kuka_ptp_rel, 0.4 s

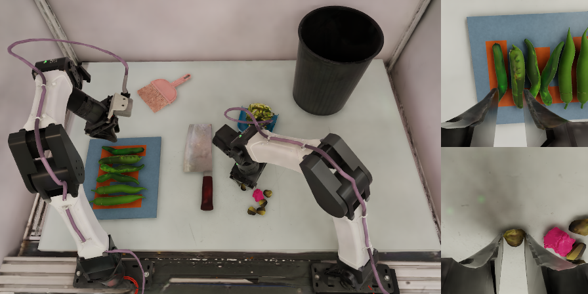R joints 47 117 79 -49 15 76, 265 -41 16, 22 -13 -97, -50 -87 1, 22. L joints 13 114 102 -89 33 106, 352 323 149, -1 -57 -82, -100 0 1, 26. Camera -174 6 968, 51 3 -86, 2 -100 -2

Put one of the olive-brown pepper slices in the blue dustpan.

R: PTP_REL {A1 -0.97, A2 -2.67, A3 11.01, A4 -9.81, A5 4.81, A6 -5.18}
R: GRIP(11.4)
L: GRIP(25.9)
